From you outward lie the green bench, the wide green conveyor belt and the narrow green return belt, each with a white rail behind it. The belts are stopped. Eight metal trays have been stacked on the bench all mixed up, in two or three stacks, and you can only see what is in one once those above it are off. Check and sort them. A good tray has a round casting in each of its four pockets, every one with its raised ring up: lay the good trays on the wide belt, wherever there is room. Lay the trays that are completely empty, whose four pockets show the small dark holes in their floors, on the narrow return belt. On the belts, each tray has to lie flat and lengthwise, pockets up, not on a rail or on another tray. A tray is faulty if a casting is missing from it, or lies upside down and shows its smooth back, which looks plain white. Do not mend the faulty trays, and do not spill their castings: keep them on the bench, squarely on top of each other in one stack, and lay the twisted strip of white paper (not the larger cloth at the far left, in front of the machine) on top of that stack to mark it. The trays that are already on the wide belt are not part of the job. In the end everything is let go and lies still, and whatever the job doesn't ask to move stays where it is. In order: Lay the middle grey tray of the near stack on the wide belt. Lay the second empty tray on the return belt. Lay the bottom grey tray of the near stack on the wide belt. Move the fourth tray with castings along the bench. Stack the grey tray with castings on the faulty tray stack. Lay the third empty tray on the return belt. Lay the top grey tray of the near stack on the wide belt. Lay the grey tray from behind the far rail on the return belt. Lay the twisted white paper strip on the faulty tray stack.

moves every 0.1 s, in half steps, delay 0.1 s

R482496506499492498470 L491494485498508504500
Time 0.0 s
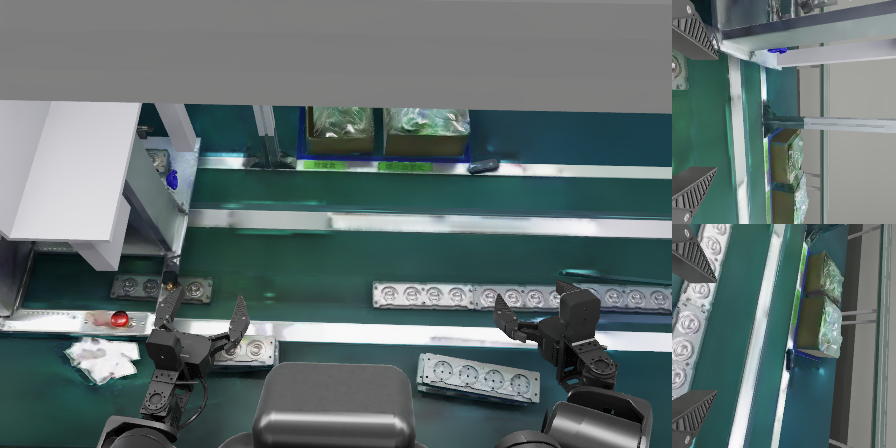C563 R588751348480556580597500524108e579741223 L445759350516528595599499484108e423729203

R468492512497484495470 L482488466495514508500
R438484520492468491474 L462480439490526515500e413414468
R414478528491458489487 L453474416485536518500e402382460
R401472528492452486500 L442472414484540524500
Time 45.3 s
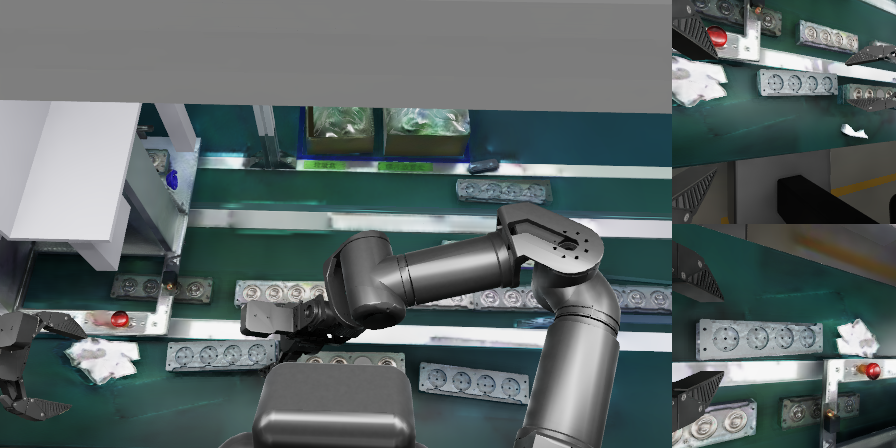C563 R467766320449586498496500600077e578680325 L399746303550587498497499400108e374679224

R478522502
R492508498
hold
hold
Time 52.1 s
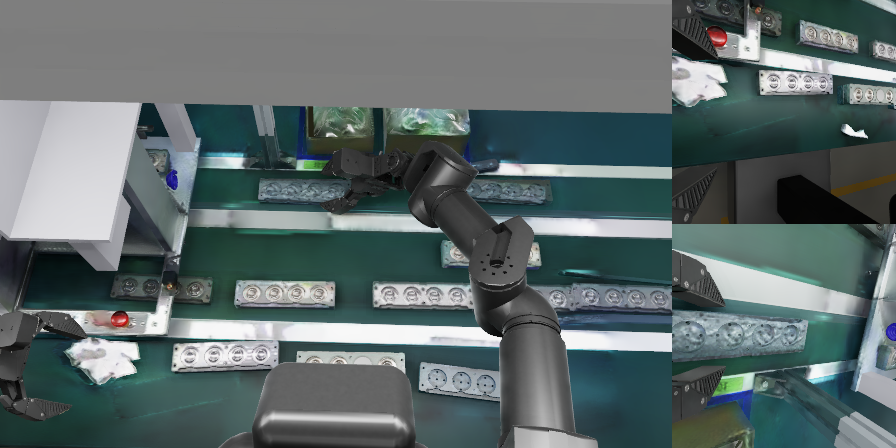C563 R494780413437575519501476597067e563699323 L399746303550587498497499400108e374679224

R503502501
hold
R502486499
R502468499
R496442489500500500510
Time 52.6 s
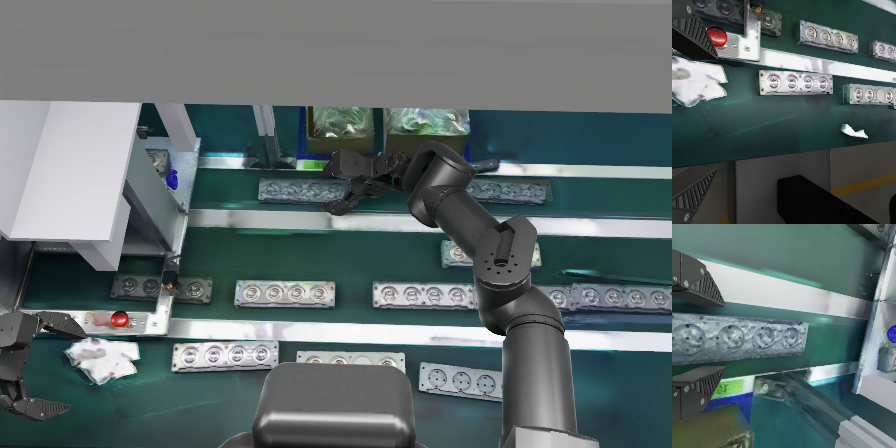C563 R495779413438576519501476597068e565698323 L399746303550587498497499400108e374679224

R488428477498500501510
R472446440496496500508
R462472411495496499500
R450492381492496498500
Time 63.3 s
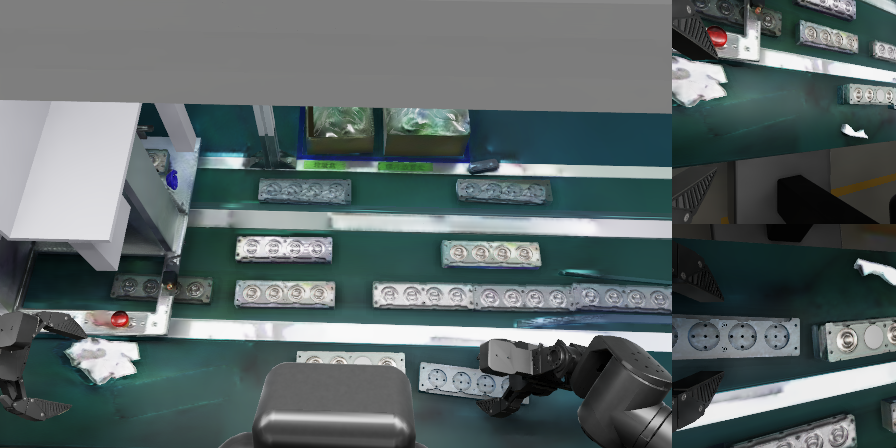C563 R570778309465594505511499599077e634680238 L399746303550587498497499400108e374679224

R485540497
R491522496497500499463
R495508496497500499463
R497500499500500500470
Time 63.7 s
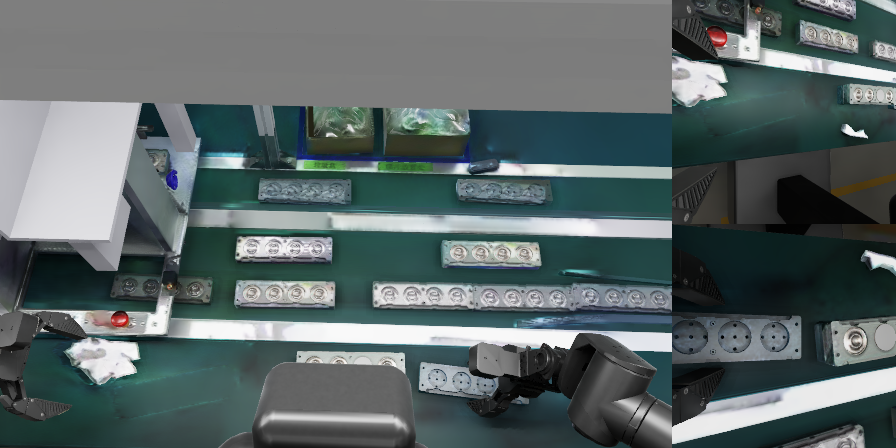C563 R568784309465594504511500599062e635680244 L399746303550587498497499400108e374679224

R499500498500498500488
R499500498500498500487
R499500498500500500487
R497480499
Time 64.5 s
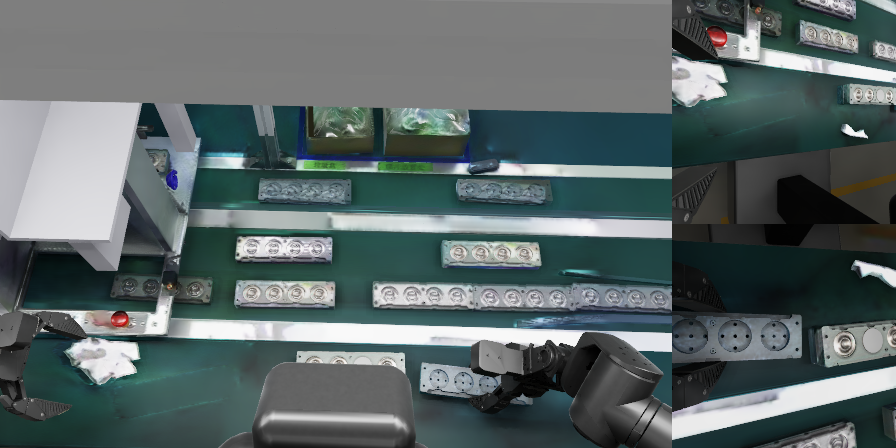C563 R567777308466594502511502599054e634680241 L399746303550587498497499400108e374679224

R500486507
R499496505
R499496505
R499496505
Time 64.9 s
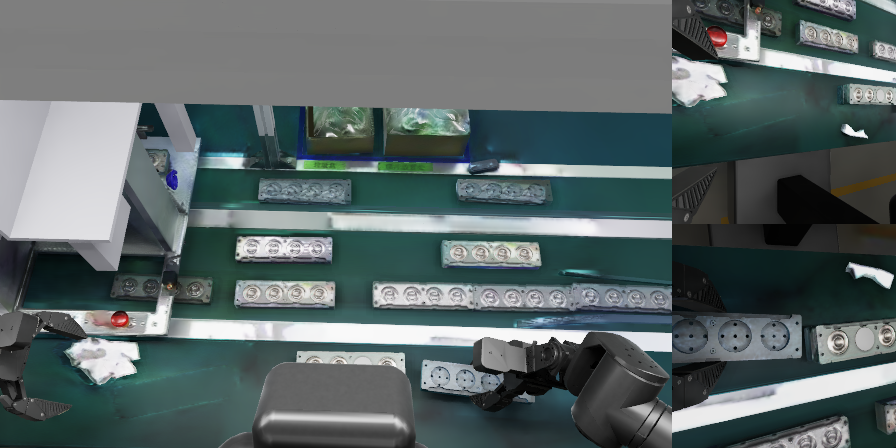C563 R567775308466594503511501599054e634680239 L399746303550587498497499400108e374679224

R500496504
R499498503
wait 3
R494492522
R489484544
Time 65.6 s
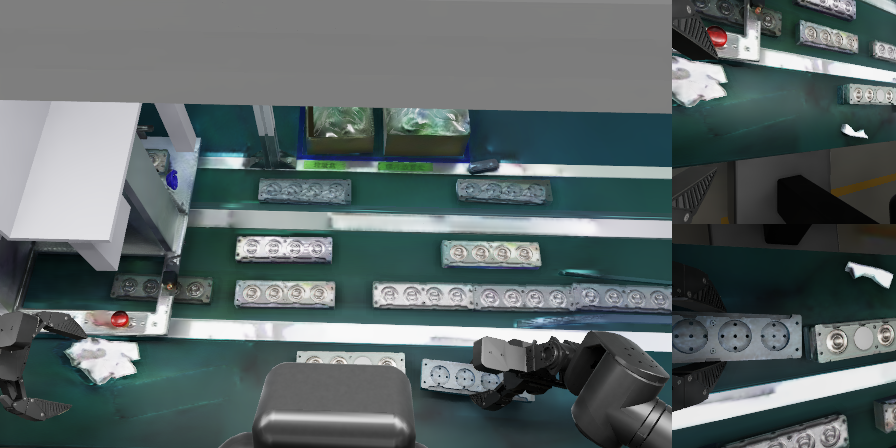C563 R567774309465594503511501599054e634680241 L399746303550587498497499400108e374679224

R483470585504496500490
R475462610506496499490
R471464631508496498490
R468468635506496499490
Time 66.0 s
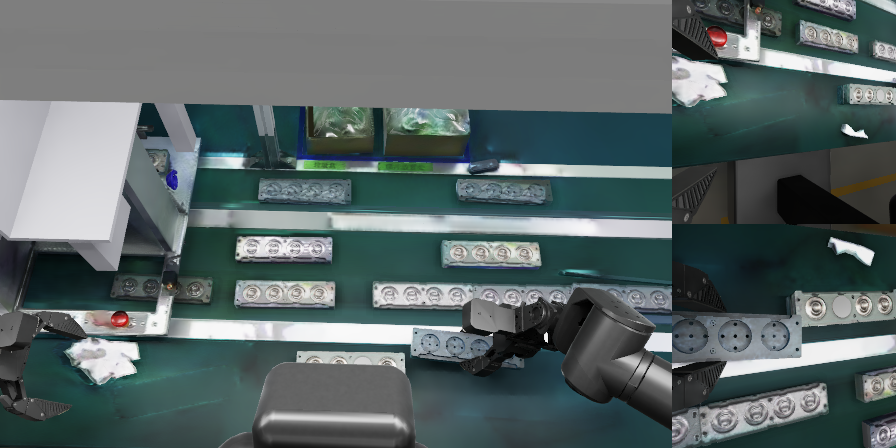C563 R562768325465594504510500600054e634678259 L399746303550587498497499400108e374679224

R470480638505496497490
R469486639506496499490
R465498637506496499490
R466510636
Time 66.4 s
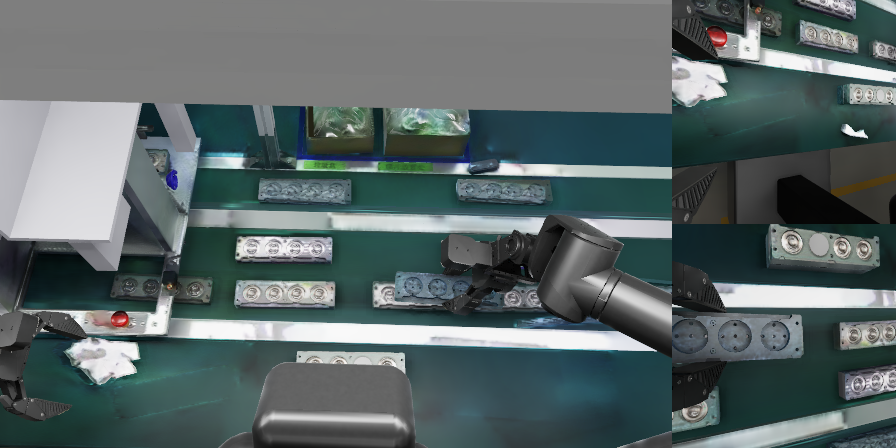C563 R555765353465594506506496600054e628674285 L399746303550587498497499400108e374679224

R464516632503498498490
R466518631504496500490
R467518629
R469518628502498499490
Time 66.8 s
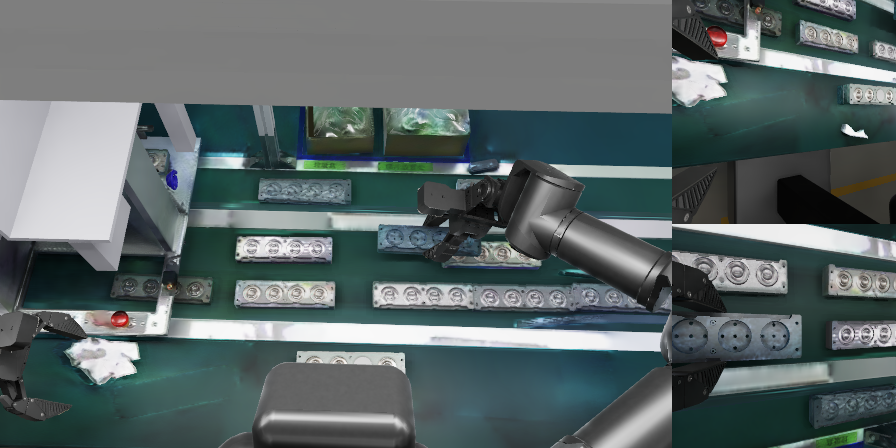C563 R548767380465593508503493600054e613674305 L399746303550587498497499400108e374679224

R470516618503498498490
R471514608
R477522590503500501490
R481530578
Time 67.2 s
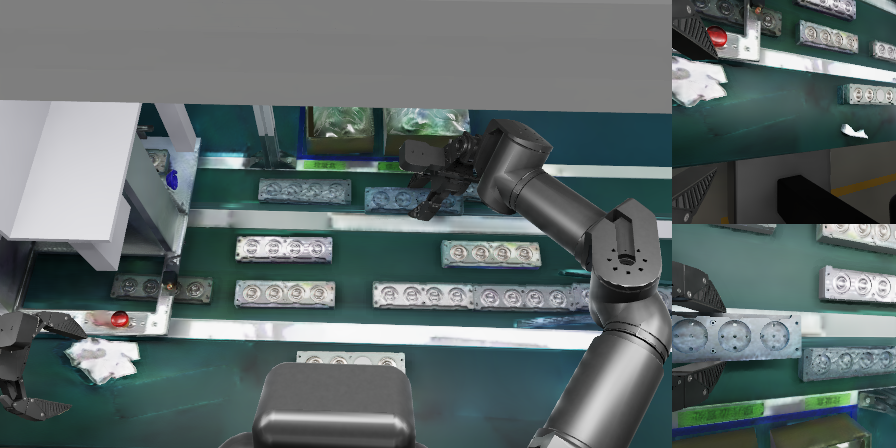C563 R542770403465593509501491600054e594680319 L399746303550587498497499400108e374679224

R490550550
R495560531502500499490
R499554510
R502540503
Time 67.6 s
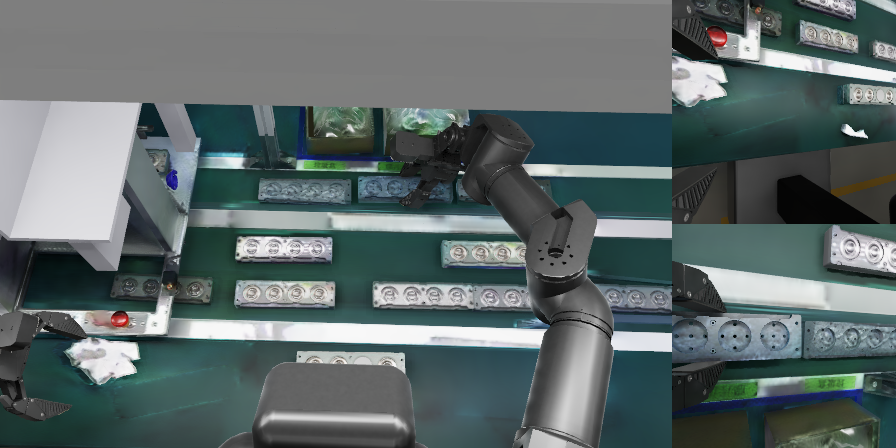C563 R539779412465593510500489599054e579689324 L399746303550587498497499400108e374679224

R501518502
R501506502
R501498502
hold
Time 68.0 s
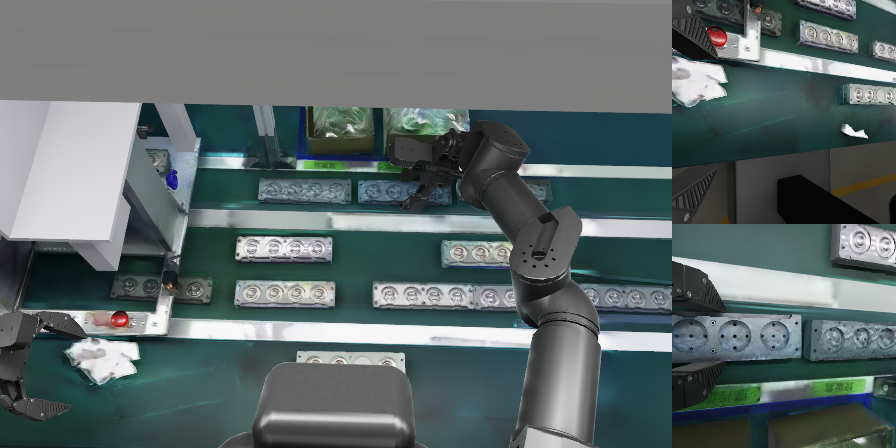C563 R539783412465593510500490599054e576692324 L399746303550587498497499400108e374679224

hold
R504498502
R504498502
R504498502
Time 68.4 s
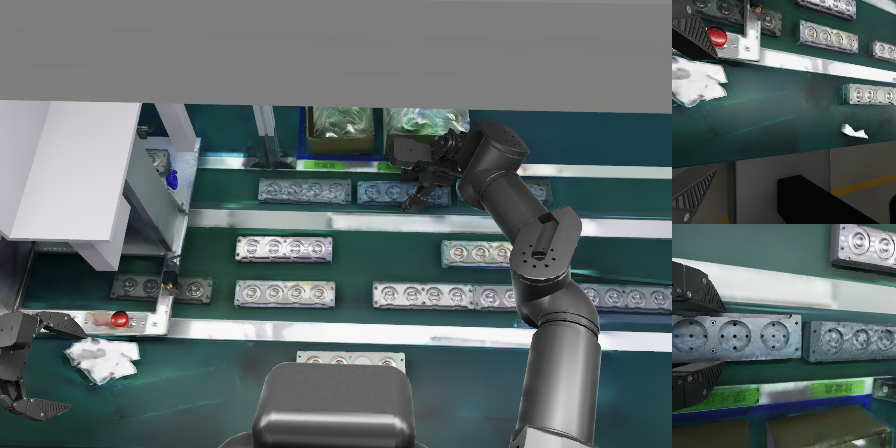C563 R539783412465593509500490599054e576692324 L399746303550587498497499400108e374679224

hold
hold
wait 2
R500500500500500500515
R498500501500500500515
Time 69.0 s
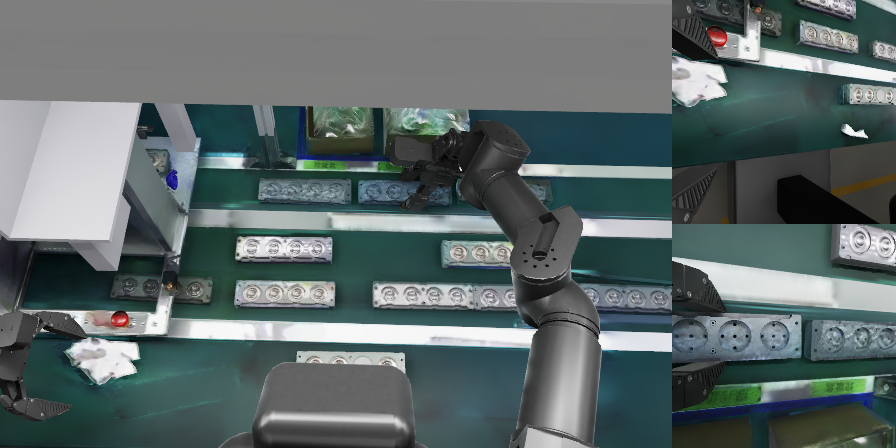C563 R539783412465593510501490599054e576692324 L399746303550587498497499400108e374679224

R499500498500500500512
R500506496497500499506
R502506496
R500506496
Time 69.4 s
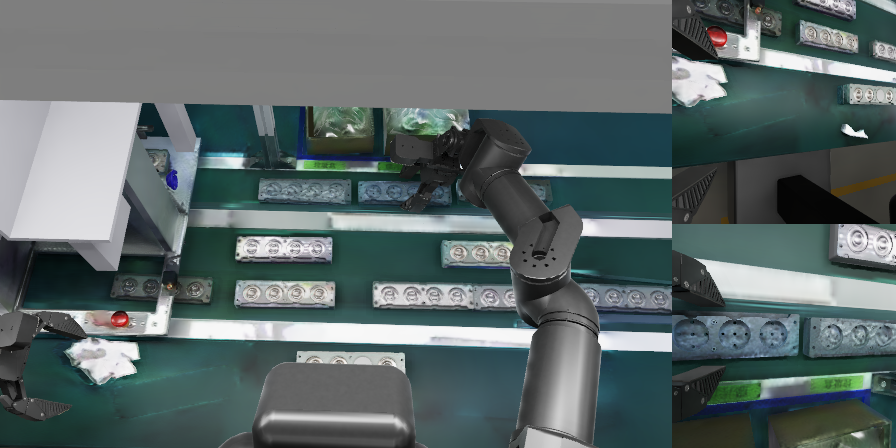C563 R540782413465593510501489599067e575692324 L399746303550587498497499400108e374679224

R497504495
R503502498
R504480500
R503456501
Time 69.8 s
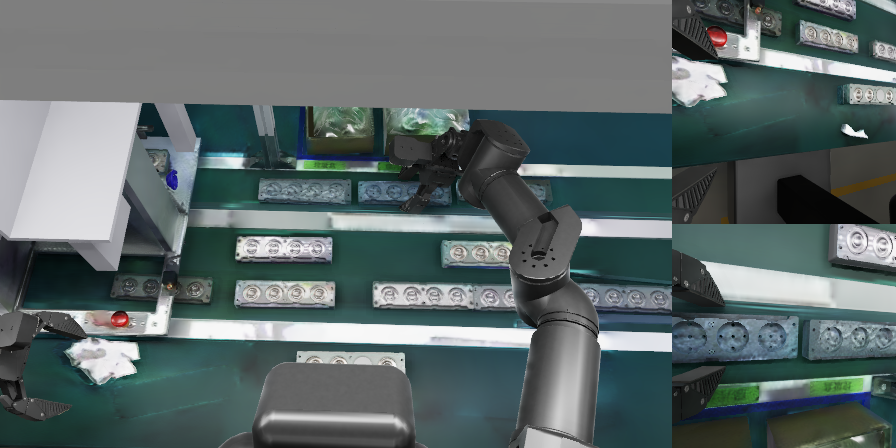C563 R539782412465593509501490600068e577691324 L399746303550587498497499400108e374679224

R494436490502500499487
R488434472502502499487
R480454442499502498490
R475476422499502498500
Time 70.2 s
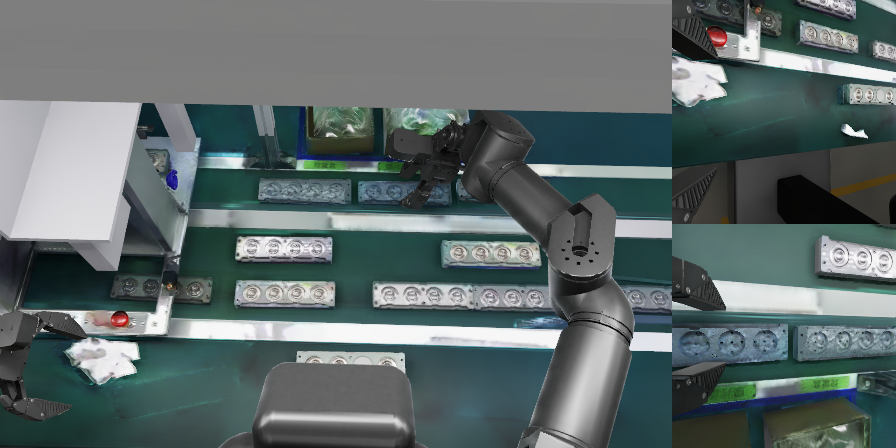C563 R538772408466594510503490599058e587682322 L399746303550587498497499400108e374679224

R468490398496502498500
R465492386495504496500
R458492374497504495500
R456492366498504497500
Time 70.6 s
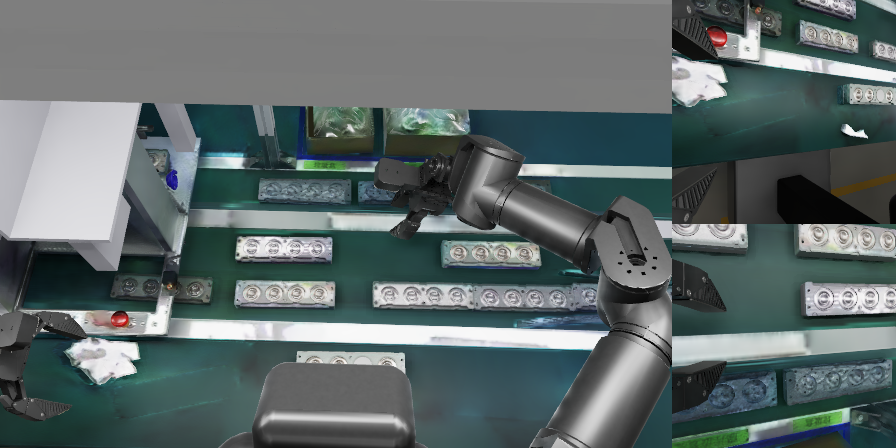C563 R532771387470595510508492599056e599676317 L399746303550587498497499400108e374679224

R455492361496504498500
R455492361495506496500
R456494366495506496500
R457496368496504498500
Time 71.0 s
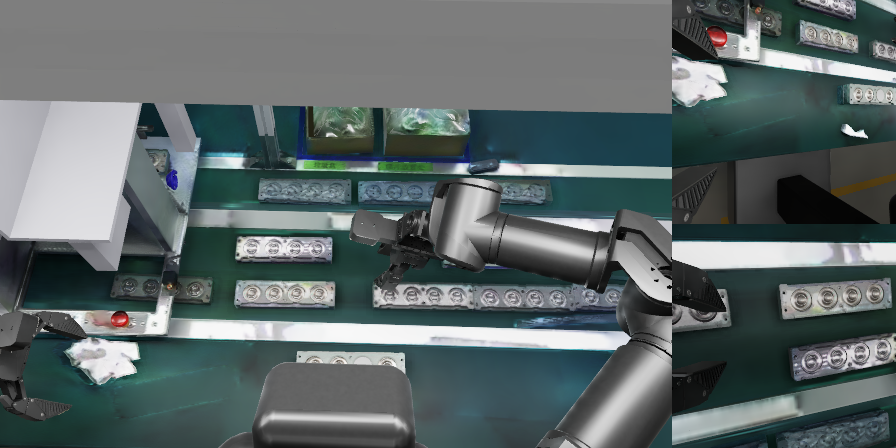C563 R524770360473596509514495599056e604675313 L399746303550587498497499400108e374679224

R462496381496504498500
R464496391496502498500
R463496399496502498500
R466498399496502498500
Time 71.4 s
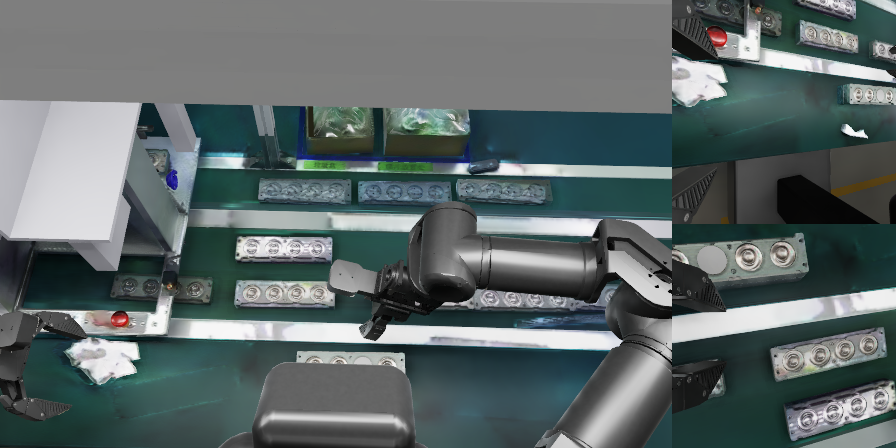C563 R517769336476597508518496598056e603679314 L399746303550587498497499400108e374679224

R465500398496504498500
R464500391496504498500
R462500376495504496500
R460500366494504494500
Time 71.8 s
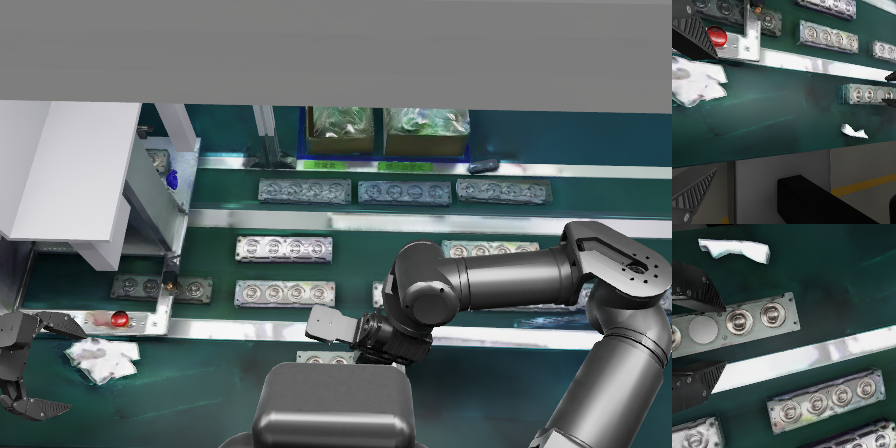C563 R510769315479597508524497597056e596682318 L399746303550587498497499400108e374679224

R460506361494504494500
R462512365495504496500
R472526401495500499500
R480538438495498499500
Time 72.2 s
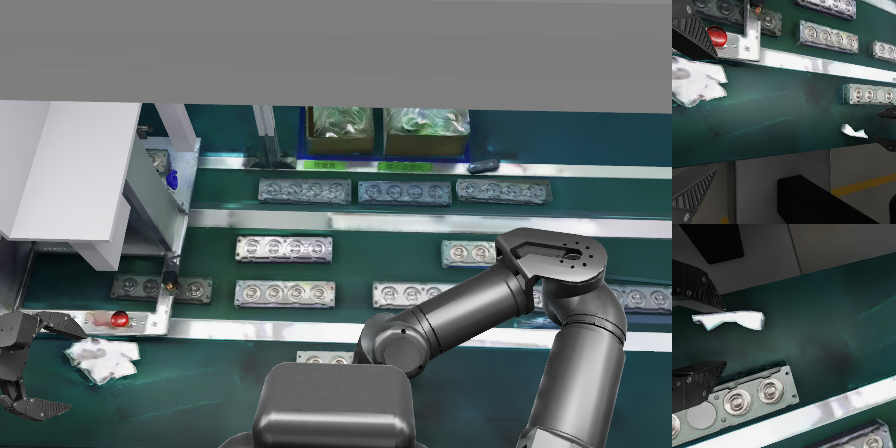C563 R502770290482598506528499596056e583688323 L399746303550587498497499400108e374679224

R490526476
R497510488
R498500501
Re498492504
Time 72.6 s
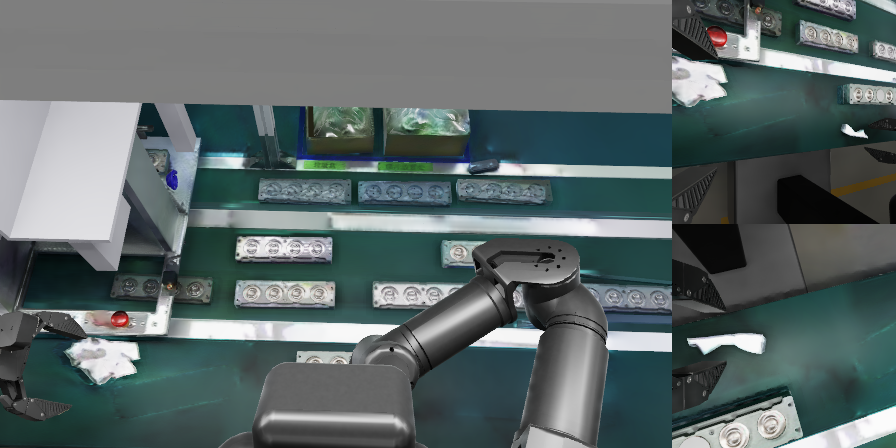C563 R500774285483598505528500596056e579693323 L399746303550587498497499400108e374679224

hold
hold
hold
hold
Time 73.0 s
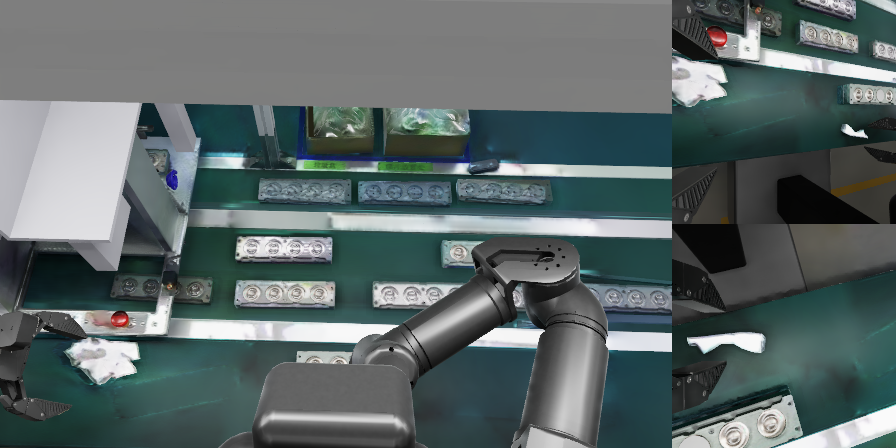C563 R500774285483598505528500596056e579692323 L399746303550587498497499400108e374679224

R499520503
R498542508
R500552504
R498550501
R499530498499498498460
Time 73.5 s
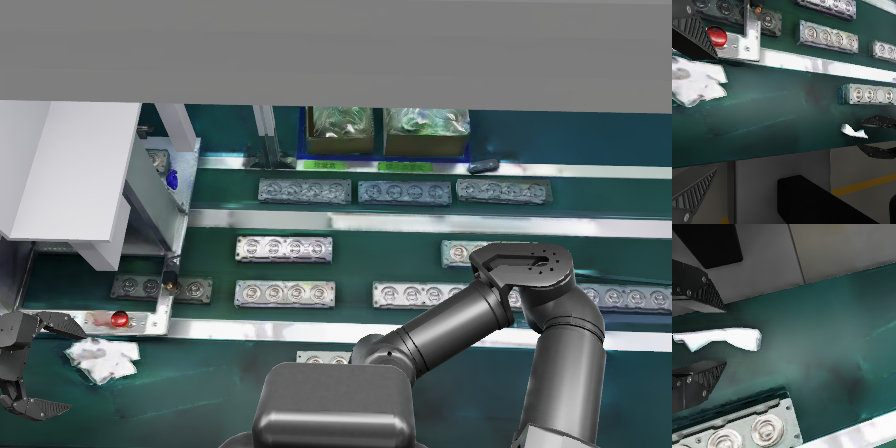C563 R499780287482598505528500596056e579695322 L399746303550587498497499400108e374679224

R502510496499498498460
R502500499500500500460
R502500499500500500471
R500500500500500500482
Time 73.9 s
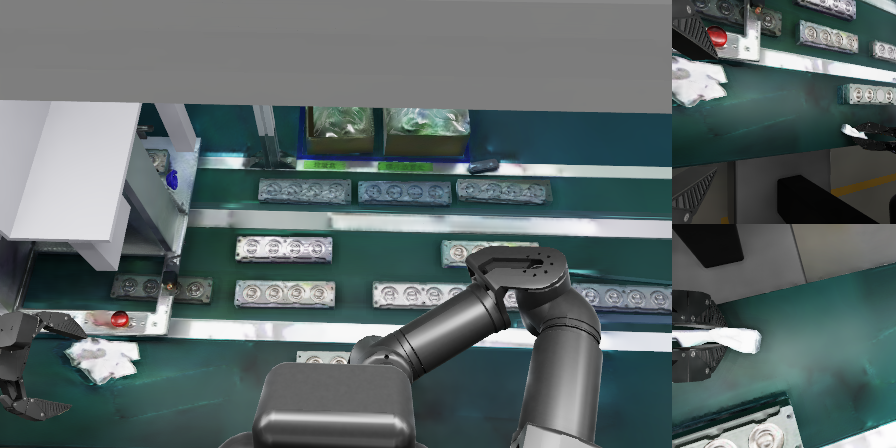C563 R499784286483598505527500596019e578697322 L399746303550587498497499400108e374679224

R501502502500500500482
R501502502500500500482
R502476499
R502450499
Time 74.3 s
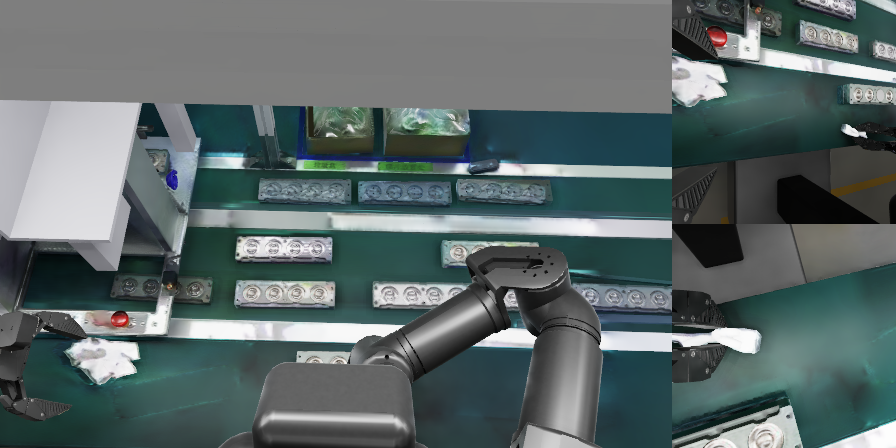C563 R500783286483598504527500596019e578696322 L399746303550587498497499400108e374679224

R497436506
R495436508
R495462508
R497488506
